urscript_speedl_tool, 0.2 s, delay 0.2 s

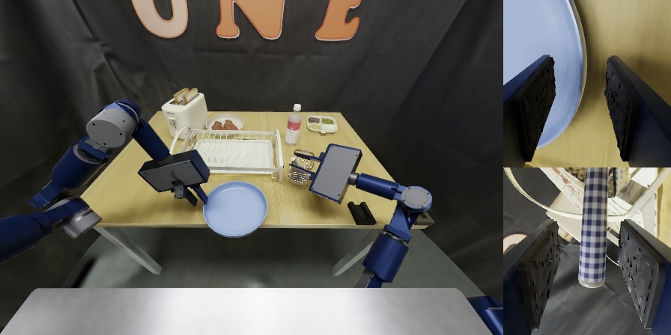R 153 381 433, -69 24 68, -41 64 -65, 34. L -162 451 322, 29 96 0, -96 29 0, 30. Base. Head 0 44. Camera 512, 1 69 72, 100 -1 0

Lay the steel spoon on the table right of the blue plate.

speedl(in_tool([0.000, -0.002, 0.013, 0.00, 0.00, 0.00]), a=5) # right
rq_move(160) # right
speedl(in_tool([0.000, 0.000, 0.000, 0.00, 0.00, 0.00]), a=5) # left
rq_move(168) # left
set_base([0.000, 0.000, 0.00])
set_head([0.00, 0.00])
